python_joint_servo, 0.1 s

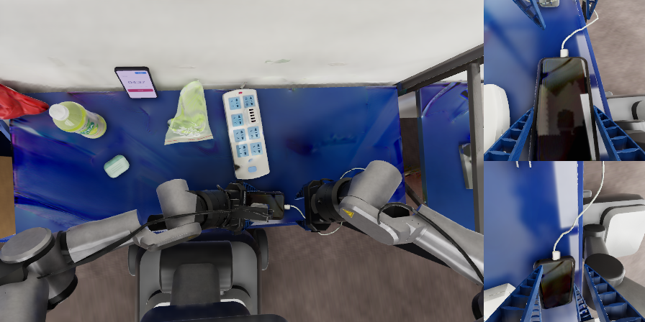R joints -39 -82 66 -117 99 -60 -133, 193 -259 70, -20 18 -96, -98 3 21, 55. L joints -33 21 -68 -94 -131 -43 -61, 201 -145 17, -3 -69 -72, -100 5 0, 78. Camera 297 -15 870, 3 -12 -99, 0 -99 12
right.servo_j([-0.677, -1.433, 1.152, -2.049, 1.721, -1.056, -2.318])
right.gripper.move(0.055)
left.servo_j([-0.581, 0.367, -1.183, -1.648, -2.280, -0.746, -1.058])
left.gripper.move(0.078)

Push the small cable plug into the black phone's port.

right.servo_j([-0.682, -1.467, 1.140, -2.067, 1.693, -1.061, -2.332])
right.gripper.move(0.070)
left.servo_j([-0.579, 0.360, -1.188, -1.629, -2.272, -0.731, -1.044])
left.gripper.move(0.037)
